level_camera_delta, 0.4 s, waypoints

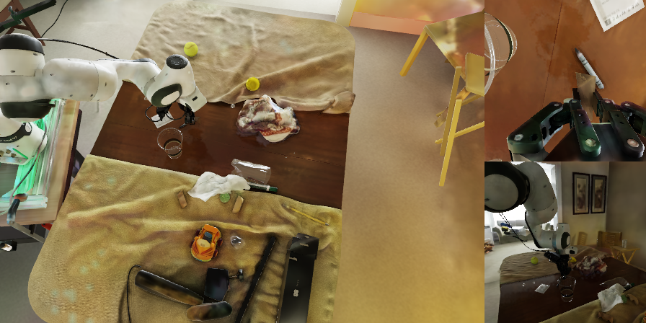R -202 1202 808, 2 100 2, -2 -2 100, 22. Camera 1252, 0 89 46, 100 0 0

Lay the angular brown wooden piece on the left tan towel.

R486463492497500502478
